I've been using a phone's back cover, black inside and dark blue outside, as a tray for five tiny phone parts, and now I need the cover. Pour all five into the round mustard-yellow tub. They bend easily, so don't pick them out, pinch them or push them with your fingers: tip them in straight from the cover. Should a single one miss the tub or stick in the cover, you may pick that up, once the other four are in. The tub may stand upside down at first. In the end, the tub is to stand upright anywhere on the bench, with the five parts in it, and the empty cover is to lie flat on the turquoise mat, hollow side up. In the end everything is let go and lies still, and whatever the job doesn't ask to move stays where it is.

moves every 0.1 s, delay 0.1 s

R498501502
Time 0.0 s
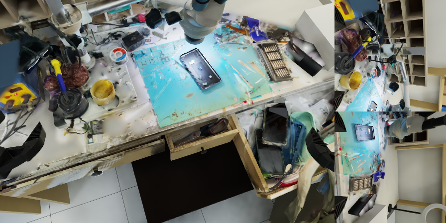C566 R586624302477528593597501524095e576646179 L418626305527527592596500472095e423646180

R496503504
R491506510
R487508515e515495499
R480510520498498500500e523495505
R478515521496497499500
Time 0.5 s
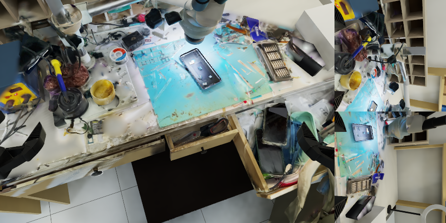C566 R582627307477528593597501523095e578646180 L418626305527527592596500472095e423646180

R476513524496496499500
R475513525496496498500
R475511526496496498500
R475512526496496498500e518500533
R476511526496496498500e517499535
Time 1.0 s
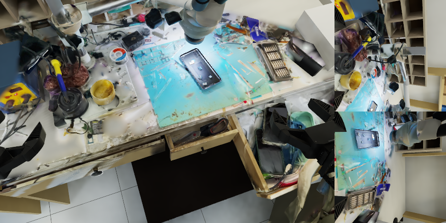C566 R571634318474536590596500528095e586647193 L418626305527527592596500472095e423646180

R475512525495496498500
R475511526495496499500
R475510526495496499500
R476511526495496498500
R476511526496496498500e505495535
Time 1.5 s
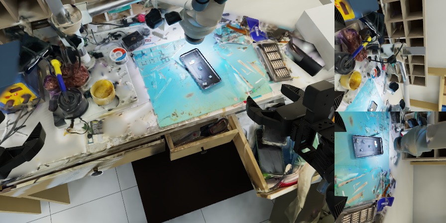C566 R558640330469544584594500534095e589647211 L418626305527527592596500472095e423646180

R477512525496496498500e504494533
R477513525495496498500
R477513525495496498500
R477513525495496498500
R478514523495496498500
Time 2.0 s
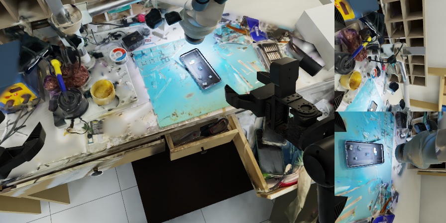C566 R547646343466552578591499541095e589644228 L418626305527527592596500472095e423646180

R479513522495496498500
R482512520495496498500e500488527
R484512518495497498500e502487525
R489511516496498498500
R490510513497498498500
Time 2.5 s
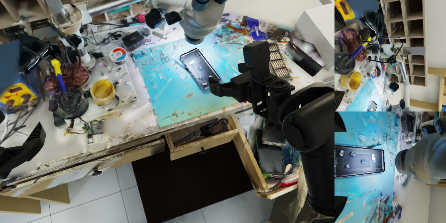C566 R537653352463560571589500546095e587640241 L418626305527527592596500472095e423646180

R491510511498498499500
R490509510498498500500
R492509509499499499492
R493507508499499499492
R496505504499499500493
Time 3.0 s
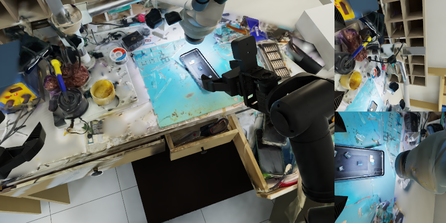C566 R533658357463563568588500548092e586637246 L418626305527527592596500472095e423646180

R497504504e505496502
R497505504e505496502
R500505503
R499504503
R499504503
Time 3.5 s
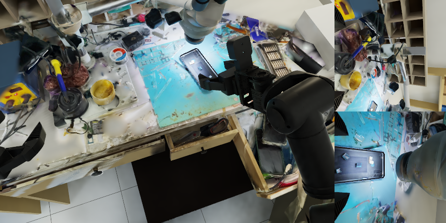C566 R532660359462563568587500549087e586636248 L418626305527527592596500472095e423646180

R499504503
R498504502
R498504503
R498503502
hold
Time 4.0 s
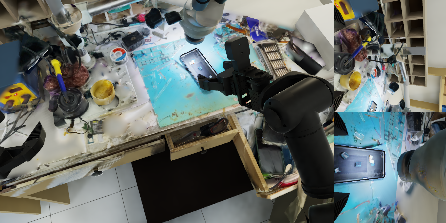C566 R531662360462563568587500549087e586636248 L418626305527527592596500472095e423646180

hold
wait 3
R499502501
R499504502
R498509503
R498512504
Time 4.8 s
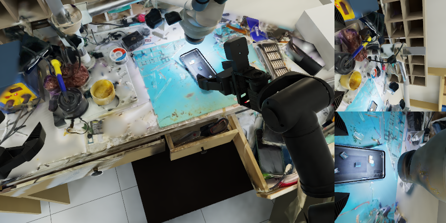C566 R531663361462563568587500549087e585636248 L418626305527527592596500472095e423646180

R497513504
R497512504
R498511503
R498509503
R499509503
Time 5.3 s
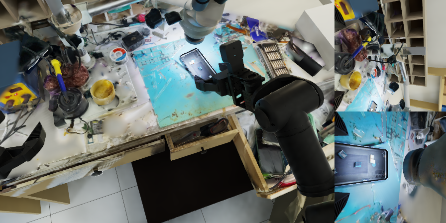C566 R530669363462563568587500549087e584636248 L418626305527527592596500472095e423646180

R498507502
R499505501
R499504502
R499505502
R499503501
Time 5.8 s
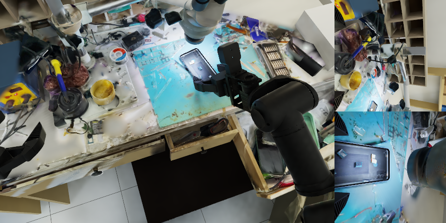C566 R529672364462563568587500549087e584637248 L418626305527527592596500472095e423646180

R499503501
R500504502
R500503501500500500494
R500501500500500500494
R500500500500500500488
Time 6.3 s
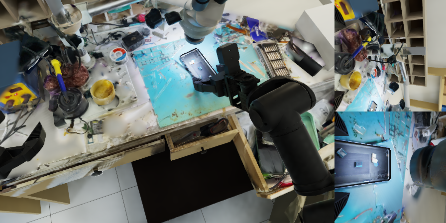C566 R529673364462563568587500549085e583637249 L418626305527527592596500472095e423646180

R500500500500500500488
R500500500500500500488
R500500500500500500488
R500500500500500500494
R500500500500500500494
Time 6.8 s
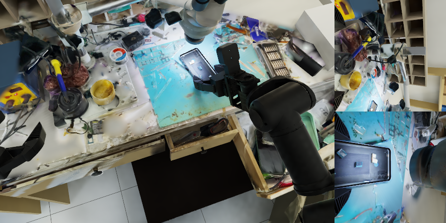C566 R529673364462563568587500549077e583637249 L418626305527527592596500472095e423646180

R500500500500500500494
R500500500500500500504
R500500500
hold
R499498498
R499495496
R498489490499498499500
R498485486498497498500
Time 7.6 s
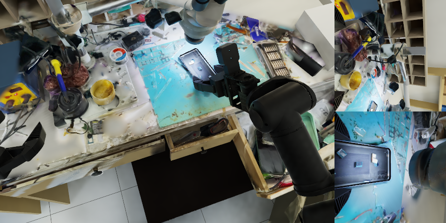C566 R528672363462564567587500549077e583636249 L418626305527527592596500472095e423646180

R498481484496494495500
R497479483494492492500
R495478484494490491500
R493479485494489491500
R492482486495489491500
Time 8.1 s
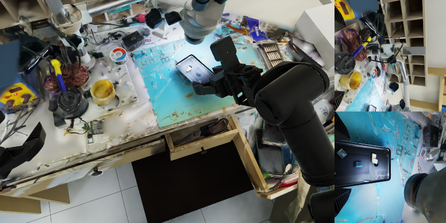C566 R526665354462574555579497561077e586630255 L418626305527527592596500472095e423646180

R491483487496489492500
R490487487497490494500e511475514
R490489488499491496500e512479509
R491491490500492497500
R487491488500491499500
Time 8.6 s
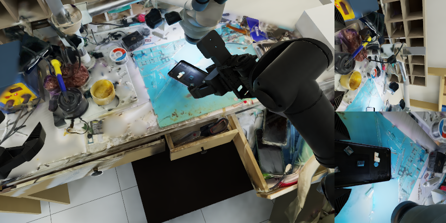C566 R521658347461581543567493574077e590619263 L418626305527527592596500472095e423646180

R485490490500491499500
R486490492500492498500
R484489494500491498500e504476511
R483488495500491498500e504473512
R488489499500494497500
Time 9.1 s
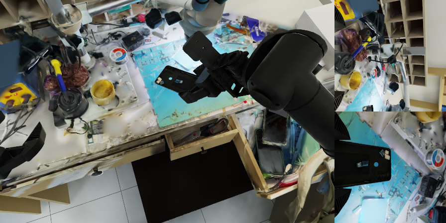C566 R512653341456582536554493584077e591612267 L418626305527527592596500472095e423646180

R485489497500495498500
R482489495500497499500
R481489495500498499500
R481488496500499499500e487487512
R482488497500499498500e487484512
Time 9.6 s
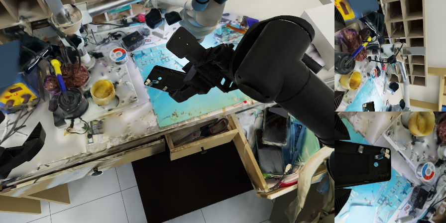C566 R504648339456584532548491587077e586606272 L418626305527527592596500472095e423646180

R485488501
R482489499499499498500
R483490500
R483489501e487484509
R485490501500500499500e490481509
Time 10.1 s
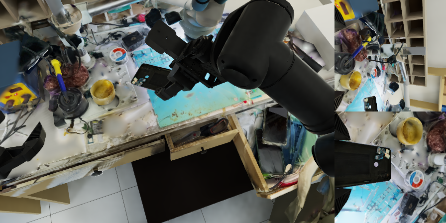C566 R494643338458585531546491588077e578601277 L418626305527527592596500472095e423646180

R488490503500500497500
R486491501
R486492502500499498500
R487492503500498498500e490478507
R488492503500498497500e491472507
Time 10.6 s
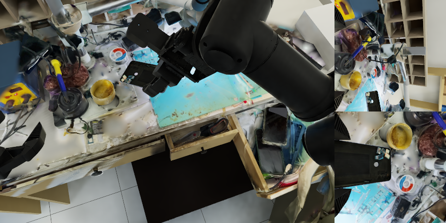C566 R487639338460587530545490589077e571593280 L418626305527527592596500472095e423646180

R491491507502496494500
R490490508503493493500
R490490510505489492500
R491490512507486491500e491458501
R492492511508485491500e493462499
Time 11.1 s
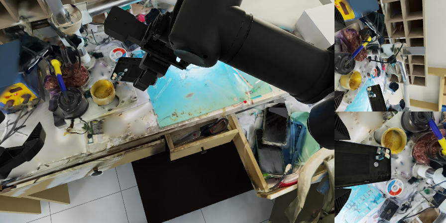C566 R480635341464589529531482594077e565579283 L418626305527527592596500472095e423646180

R495492512509486492500
R495495509510487494500
R493495506510487495500
R496498502506492497500
R499497503506492497500
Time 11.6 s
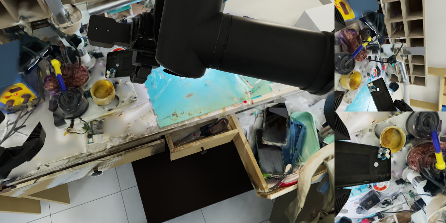C566 R476631345466588535506465594077e564567282 L418626305527527592596500472095e423646180

R497496505509489496500
R497495504508489495500
R497495503506490494500
R498495504505493495500
R497497502503495496500
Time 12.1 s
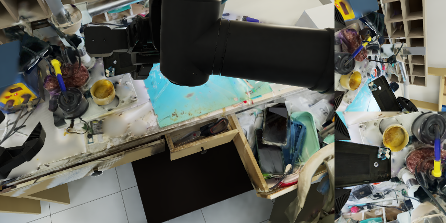C566 R474629347466585540487454588077e564564281 L418626305527527592596500472095e423646180

R499499500501497498500
Re501503501
hold
hold
hold
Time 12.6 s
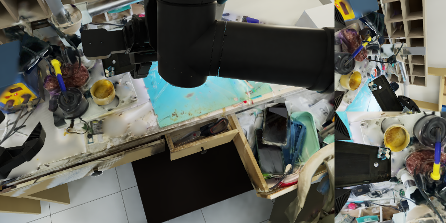C566 R474629347467585540483453586077e563563281 L418626305527527592596500472095e423646180

hold
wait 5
R499499501501499499500
R498499501502497498500
R496498502503494496500
R494496502505491495500
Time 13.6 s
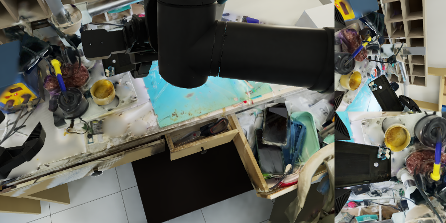C566 R473628348467585541480452585077e563562281 L418626305527527592596500472095e423646180

R492495504508488494500
R491496503509486492500
R489498500509485492500
R489499500510485492500e498501500
R489501500511485493500e500505501
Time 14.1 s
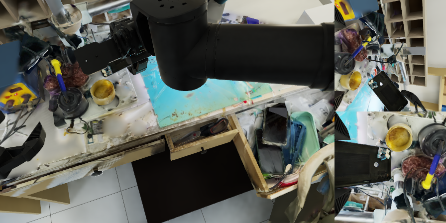C566 R469626349467582546456443569077e562559280 L418626305527527592596500472095e423646180

R486504497510484494500
R488505497510485494500
R489505498511485495500
R487506495512484496500e504506501
R489507495512485496500e506509502
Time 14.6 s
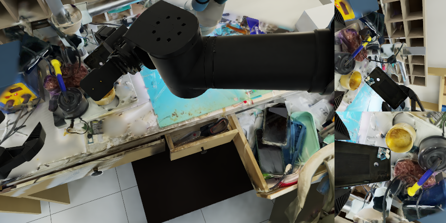C566 R462626349460575553435436541077e562559280 L418626305527527592596500472095e423646180

R491509493511485497500
R491509493511485498500
R495509494511486498500
R496508494512485499500
R498506494512485500500e515512500
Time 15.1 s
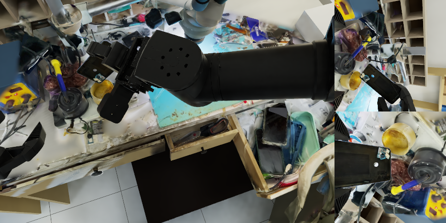C566 R457629346447564556426433507077e565562281 L418626305527527592596500472095e423646180

R499507494511485500500e516514500
R499507493511486501500
R500506493511486502500
R502507492511485502500
R504506494511485502500
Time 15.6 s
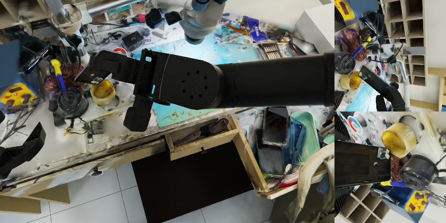C566 R456630343430549552431433472077e572566281 L418626305527527592596500472095e423646180

R505506494511486503500e514514498
R506506497511486504500e514517499
R506507497509486505500
R507506499510486506500
R508507500509487506500
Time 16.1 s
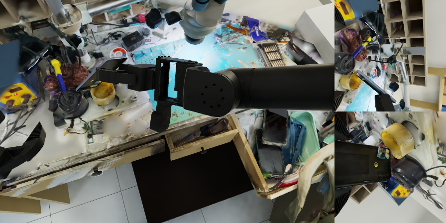C566 R457631339414533539450437441077e577572280 L418626305527527592596500472095e423646180

R508508501508488505500
R506506502505492503500
R506506502505493503500
R504505499506490505500
R504506502504495503500e499515500
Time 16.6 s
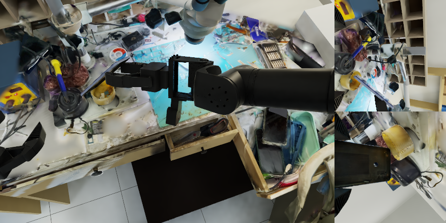C566 R459633338405520524469441425077e578577280 L418626305527527592596500472095e423646180

R503505503502497502500e500512500
R502501501502495503500
R502502503502497501500
R500503501
R499502499
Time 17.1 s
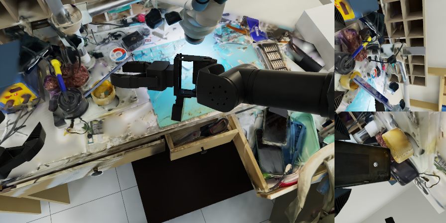C566 R461634339403515518477443421077e577582280 L418626305527527592596500472095e423646180

hold
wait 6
R500497500500501500500
R500493500499502499500
R500486498497504497500
R500481497495507496500
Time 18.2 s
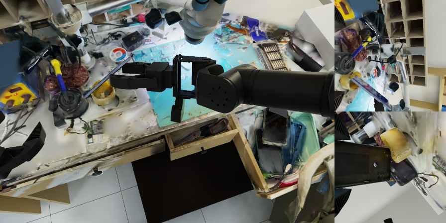C566 R461634338403517519475443422077e577581280 L418626305527527592596500472095e423646180

R499479495493510494500
R499481493490512493500
R499481493490512493500
R500484493490513493500
R502486494489513494500
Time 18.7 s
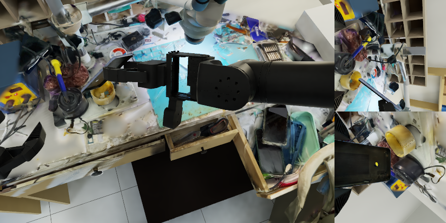C566 R461627337413535536450437441077e582570278 L418626305527527592596500472095e423646180

R503486494488512495500e506490496
R506488496488513495500e506493496
R507489496488513496500
R509491497488513497500
R511492499488513497500
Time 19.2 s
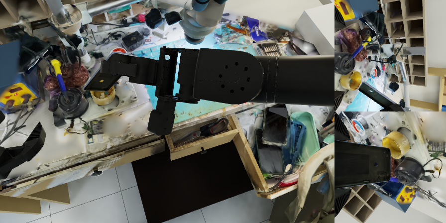C566 R465624335429553545431434470077e584564277 L418626305527527592596500472095e423646180

R512494500488513498500
R513494500488514498500
R515497501487514499500
R515497501487513500500
R518500503487514500500
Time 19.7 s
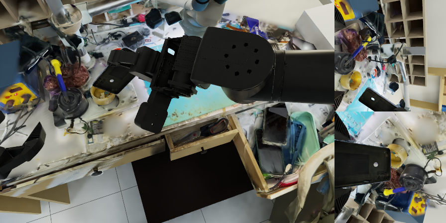C566 R472624335443568547425434504077e585562276 L418626305527527592596500472095e423646180

R519501503487514501500
R520503503487514502500e507509499
R521505504487514502500
R521507504486514503500
R522506505487515503500
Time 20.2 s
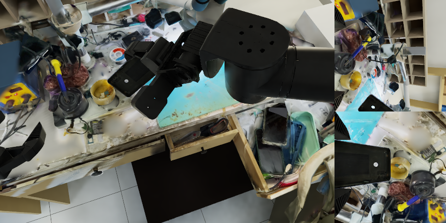C566 R482626337454579541430439538077e588565275 L418626305527527592596500472095e423646180

R523508506487515504500
R522509505487514505500
R523511506487515506500
R523511506488515506500
R523513505488514506500
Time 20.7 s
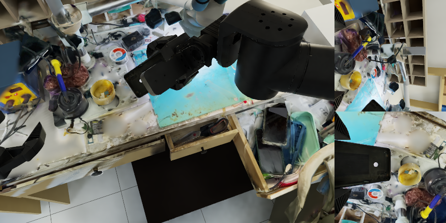C566 R493632339458585532448448568077e592569274 L418626305527527592596500472095e423646180

R522514505488514507500e512520495
R521515505489515508500e512522495
R520516504489515509500
R519516503489515509500
R519517504489515509500
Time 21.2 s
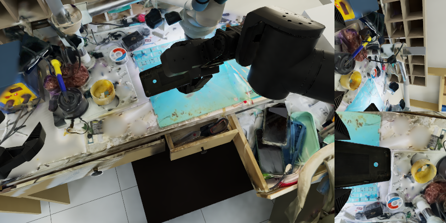C566 R503640340454585525473460588077e597577272 L418626305527527592596500472095e423646180

R516518503490514510500
R516519503491515511500
R515520502491515511500
R513520502492515511500
R511521501492515511500
